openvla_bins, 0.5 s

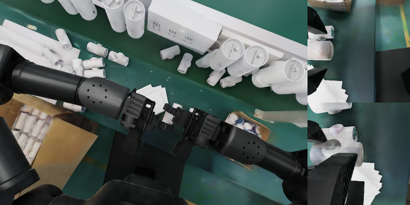R 81 27 673, -21 -20 96, -89 -36 -28, 43. L 35 90 636, 44 23 87, -83 -28 49, 70. Camera 764, 0 -8 -100

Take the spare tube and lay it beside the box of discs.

136 129 128 125 131 128 0 115 124 115 128 128 128 167
